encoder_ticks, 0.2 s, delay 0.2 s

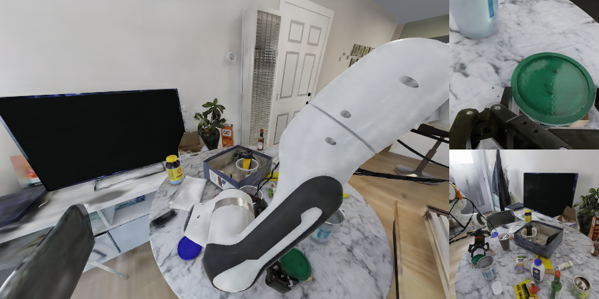R joints 39 59 -3 -84 -5 89 -6, 366 243 28, -59 -58 -57, -70 71 0, 88. Camera 330 533 530, 65 -61 -44, -69 -72 -3
2492,2717,2018,1092,1997,3063,1979,88

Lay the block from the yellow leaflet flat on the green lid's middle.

2492,2714,2016,1135,1998,3021,1979,84
